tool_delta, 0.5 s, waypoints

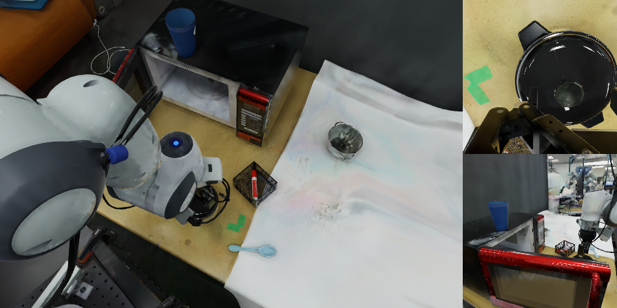R -107 873 310, 1 100 3, -77 -1 64, 78. Camera 966, 0 89 46, 100 0 0

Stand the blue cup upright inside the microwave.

R406606339491459466511
